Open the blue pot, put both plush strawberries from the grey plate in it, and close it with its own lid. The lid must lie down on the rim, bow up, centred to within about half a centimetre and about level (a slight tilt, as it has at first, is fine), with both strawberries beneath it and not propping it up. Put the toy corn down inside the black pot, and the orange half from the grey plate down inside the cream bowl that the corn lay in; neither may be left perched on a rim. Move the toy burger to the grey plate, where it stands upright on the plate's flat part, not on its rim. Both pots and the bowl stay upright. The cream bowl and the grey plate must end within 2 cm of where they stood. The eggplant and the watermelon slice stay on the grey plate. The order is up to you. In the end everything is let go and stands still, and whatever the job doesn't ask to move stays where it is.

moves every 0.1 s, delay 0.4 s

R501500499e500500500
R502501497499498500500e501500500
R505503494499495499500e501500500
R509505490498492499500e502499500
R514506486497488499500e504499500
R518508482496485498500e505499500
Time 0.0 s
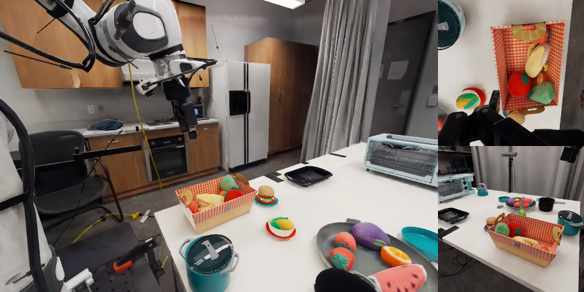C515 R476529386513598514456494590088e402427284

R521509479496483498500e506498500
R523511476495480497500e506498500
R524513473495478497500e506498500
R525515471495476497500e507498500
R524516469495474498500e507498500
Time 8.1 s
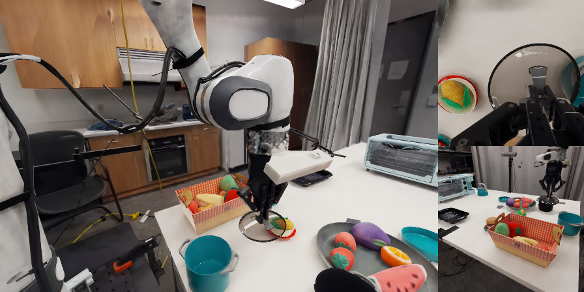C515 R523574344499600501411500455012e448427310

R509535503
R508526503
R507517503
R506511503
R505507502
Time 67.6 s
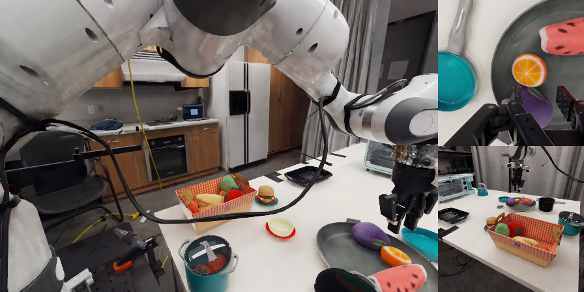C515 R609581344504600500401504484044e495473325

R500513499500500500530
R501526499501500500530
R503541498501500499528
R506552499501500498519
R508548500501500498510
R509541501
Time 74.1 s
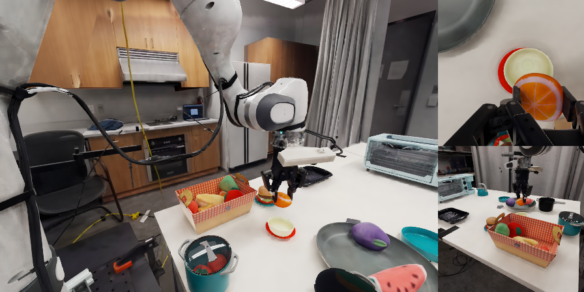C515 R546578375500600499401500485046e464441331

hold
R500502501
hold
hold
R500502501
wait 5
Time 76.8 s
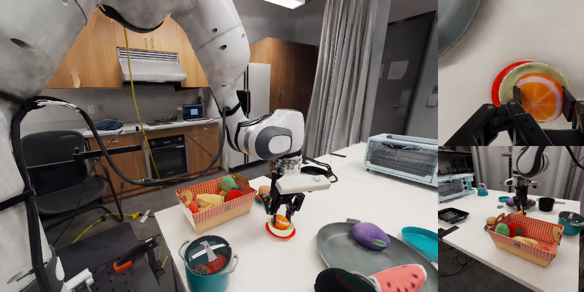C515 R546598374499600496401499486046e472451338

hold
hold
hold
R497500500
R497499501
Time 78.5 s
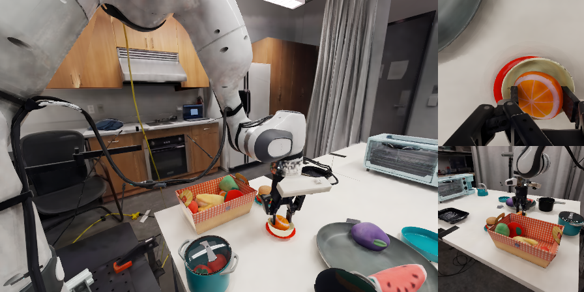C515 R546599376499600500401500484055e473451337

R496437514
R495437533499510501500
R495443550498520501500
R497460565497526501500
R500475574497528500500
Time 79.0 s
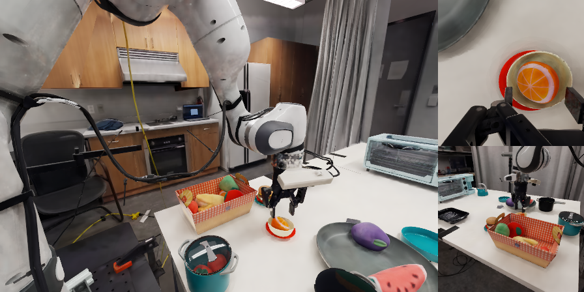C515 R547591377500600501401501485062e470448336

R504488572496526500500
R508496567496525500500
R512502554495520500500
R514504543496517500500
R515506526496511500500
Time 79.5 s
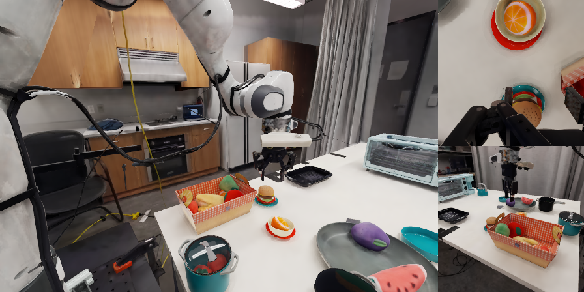C515 R543571399500600503401500511062e462443337

R514507513496507501500
R512506504496504501500
R510506501497502501500
R508505501
R506505501
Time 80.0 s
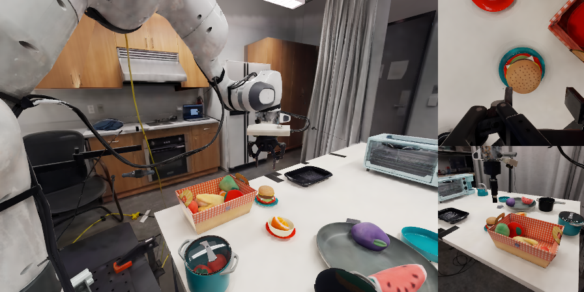C515 R543568418500600502405500532062e462450345

R506504501
R505504501
R503502500
R502500499
hold
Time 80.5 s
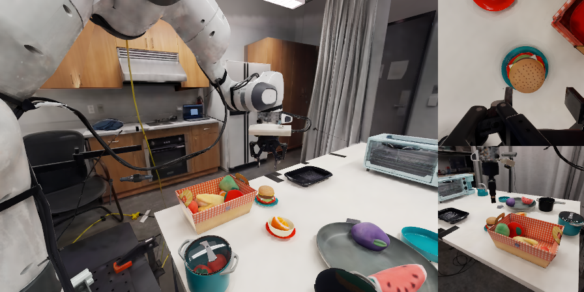C515 R545569418500600500406500534062e463452347

R500498499
R499499499
R498499499
R498499499
R498499499
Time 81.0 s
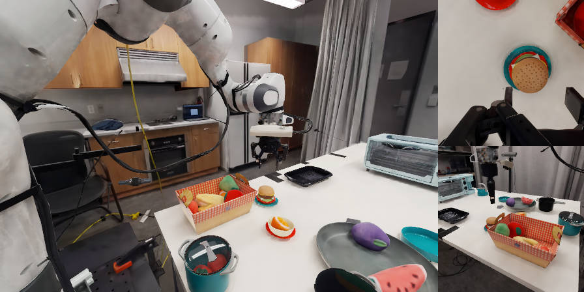C515 R546570418499600499406500534062e464454348

R498499499
R498499500
R498499500
R498512502500500500524
R498524504500500500524
R499544508500499500522
R501560511501499499513
R505565513501499498505
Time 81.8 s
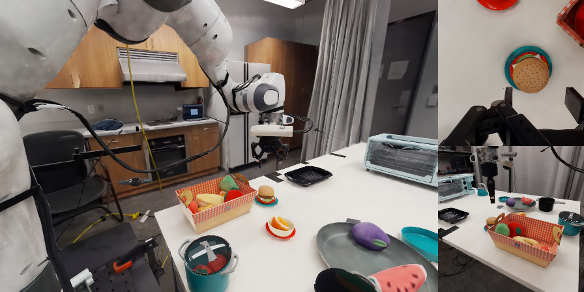C515 R547570418500600499406500534063e465454348

R507565514
R509552513
R510540512503500498500
R510528511503500499500
R509520510503500499500
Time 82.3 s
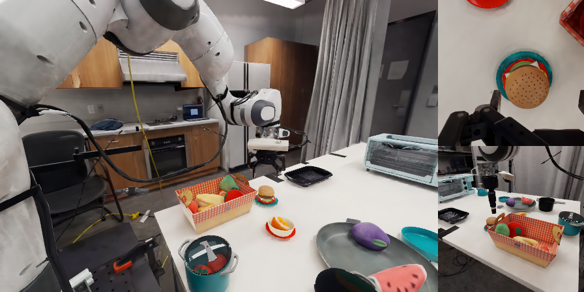C515 R544585419499600497406500533086e467460352

R508513509503500499500
R508509509503500499500
R507506508503500499500
R506505508503500499500
R506505507503500499500
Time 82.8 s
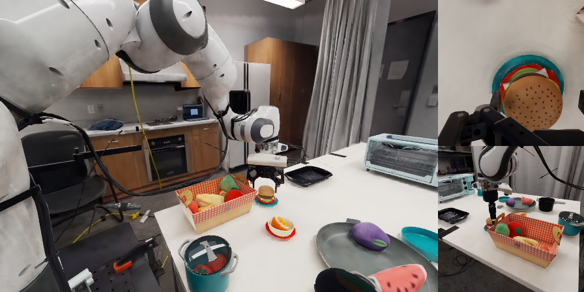C515 R544598420499600497405500532086e470468355

R505506507503500499500
R504506506
R503505504
R502502502
hold
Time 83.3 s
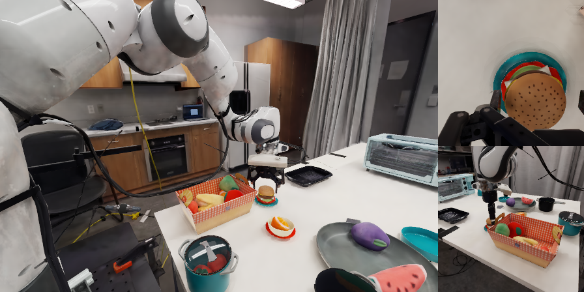C515 R545598421499600497405500532086e471469355

hold
hold
hold
hold
hold
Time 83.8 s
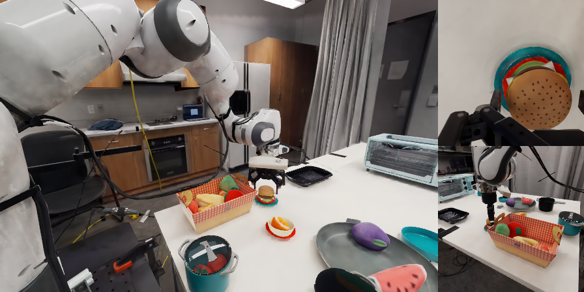C515 R546600422500600499406500533086e471471356

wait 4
R499499499500500500460
R499499499500500500460
R499499499500500500460
R499499499500500500460
R499499499500500500460
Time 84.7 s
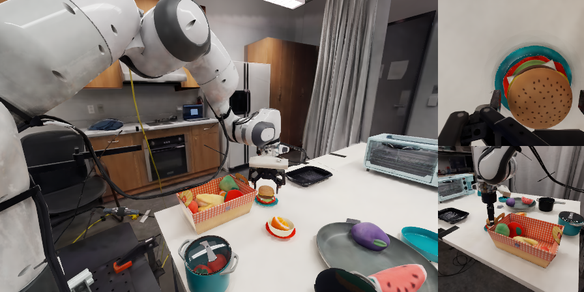C515 R546600423500600500405500532085e471471356

R498499499500500500460
R499486498500500500460
R499472498500500500460
R505455486
R510442473
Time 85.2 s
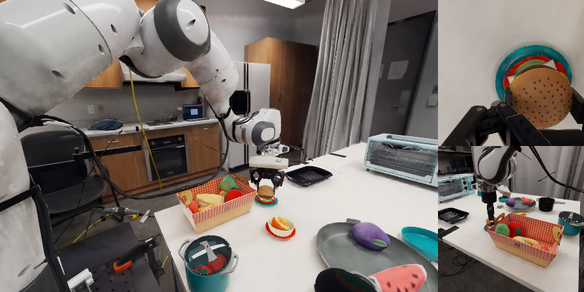C515 R546600423500600500405500532062e471470356

R521450449
R529462431497500501490
R534477419497500501490
R535487415497500501490
R535491417497500501490
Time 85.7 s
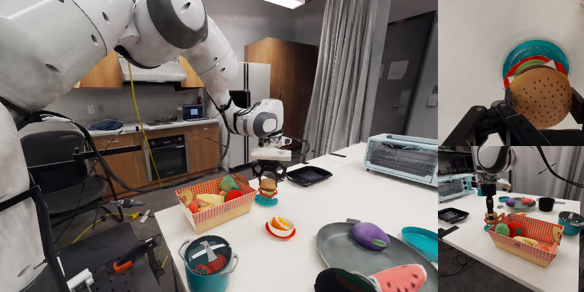C515 R549589421501600502405500532062e470465352

R535491421
R535490424
R536489426
R536488426
R537488426
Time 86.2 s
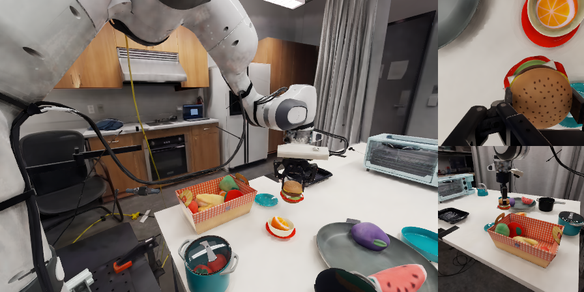C515 R564581393500600501406499534062e475456341

R534489431
R531490437
R525491451
R521492463
R514494480
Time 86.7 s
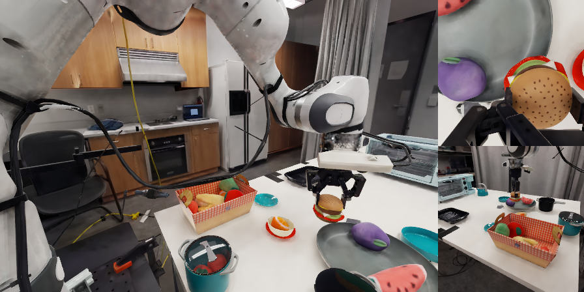C515 R579578364501600501406500534062e480454330

R509496492
R505497499
R504498501
R504499501
R504499501
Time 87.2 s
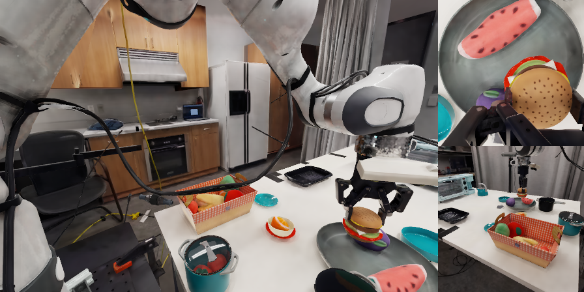C515 R587576346501600501406501533062e484454324

R504499501
R504501500
R503502498
R502503497
R501502497
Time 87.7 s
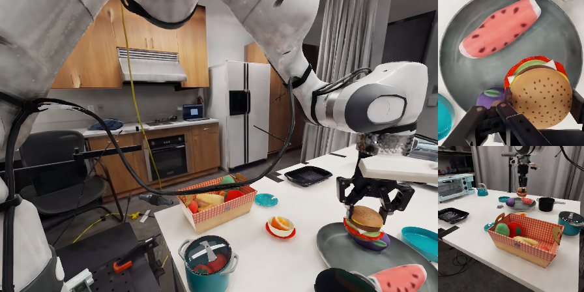C515 R587575347500600501406500533062e484454324

hold
hold
hold
hold
hold
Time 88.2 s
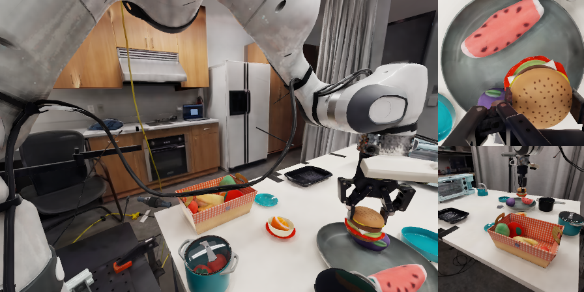C515 R588576346500600500405500532062e484455324

hold
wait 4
R500514501
R500529501
R500546501
R502558502
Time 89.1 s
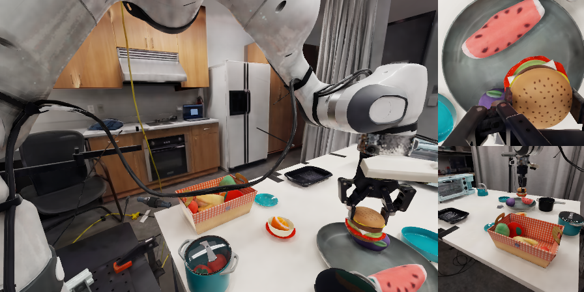C515 R588576346500600499406500533062e485455325

R504554504
R505545505
R507532506503500498490
R509523507504501498490
R509514507504501498490
R508509506504501498490
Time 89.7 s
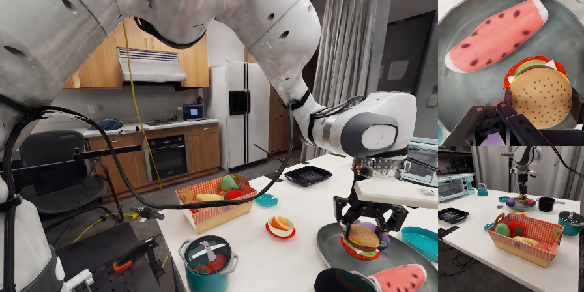C515 R586590345498600496405500532062e488461326

R508506506504501499490
R507505506504501499490
R506505506504501499490
R505506506504501499490
R505506504504501499490
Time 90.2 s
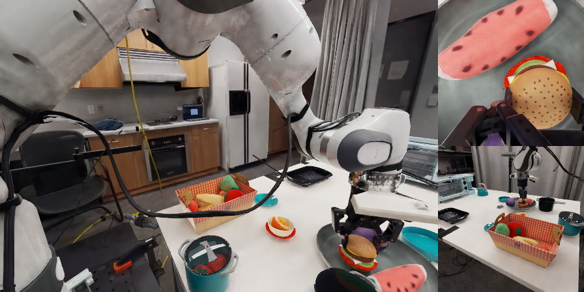C515 R586597345499600496405500532062e490465328

R504505502
R503503501
hold
hold
R499498501
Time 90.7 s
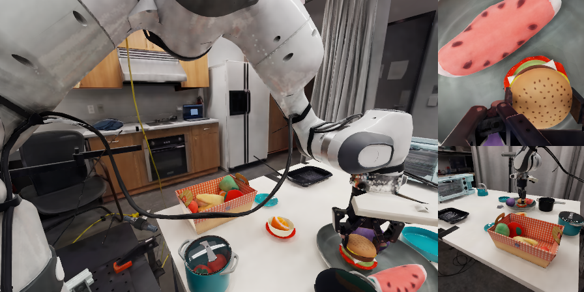C515 R587598346499600498406500533062e491466327

hold
hold
hold
hold
hold
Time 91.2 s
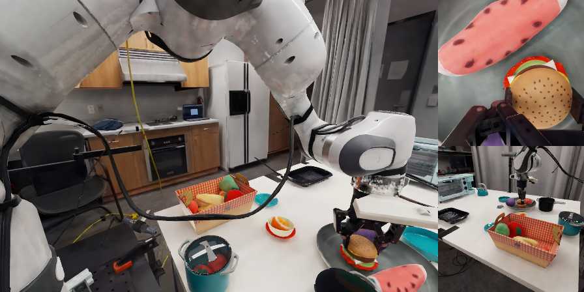C515 R588598347500600500406500533062e492467326

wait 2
R498499500499500500520
R498499500499500500520
R498498499499500500520
R499498499499500500513
R499486498499500500505
R499473498
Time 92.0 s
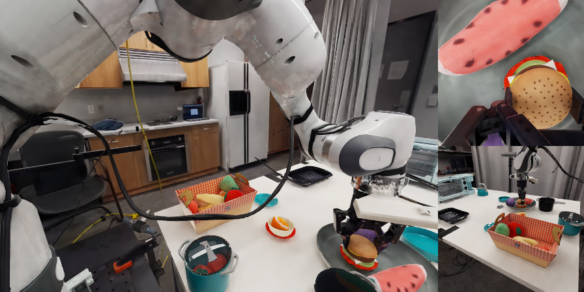C515 R588598347500600500405500533064e492467326

R495454497
R488440495
R477430491
R467425487
R462430485498501503500
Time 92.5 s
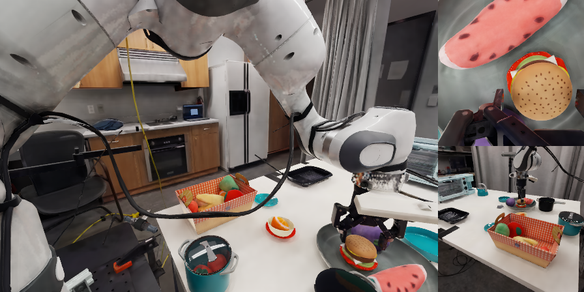C515 R589595348501600500405501532081e490464326

R459437485498501503500
R463451486498501502500
R468463487498502502500
R476479489497502502500
R484491491497502502500
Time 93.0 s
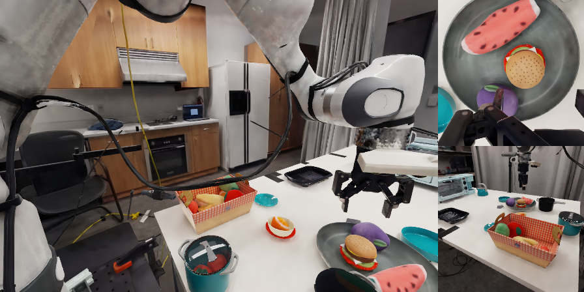C515 R585570347502600501405501531081e481450323

R490498493497502502500
R493501494497502502500
R495501494497502501500
R496500495497502501500
R497499496
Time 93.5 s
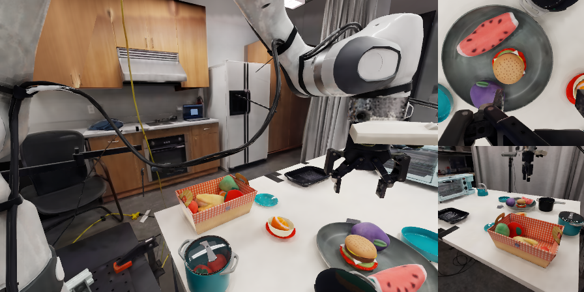C515 R577558345501600502405501531081e472440318

R498498497
R499498498
hold
hold
hold
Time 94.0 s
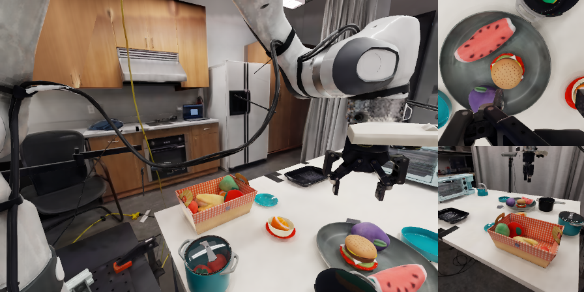C515 R576558343500600500405500533081e471440318

hold
hold
hold
hold
hold
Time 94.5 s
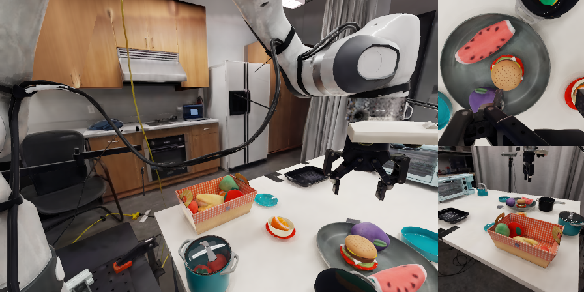C515 R576558343500600499406500533081e471440318

hold
hold
hold
hold
hold
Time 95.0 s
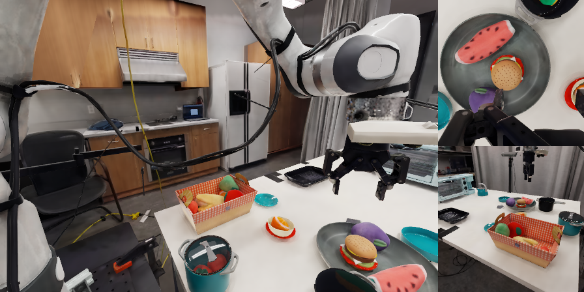C515 R576558343500600499406500533081e471440318

hold
hold
hold
hold
hold
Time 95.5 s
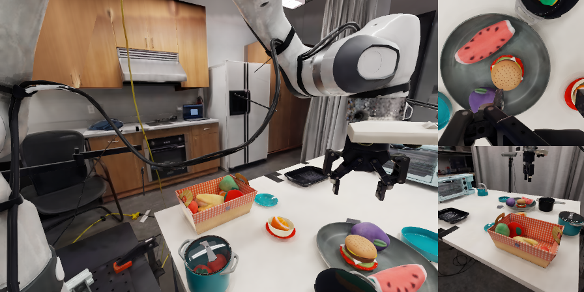C515 R576558343500600499406500533081e471440318

done
